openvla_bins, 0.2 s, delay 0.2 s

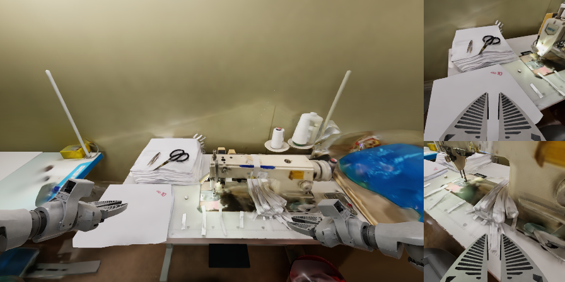R 315 315 663, -43 26 86, 81 -30 50, 26. L -321 227 604, 27 19 94, 93 19 -31, 21. Base. Camera 664, -1 -85 -53

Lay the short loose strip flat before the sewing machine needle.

129 127 129 129 128 128 57 128 128 128 128 128 128 48 128 128 128
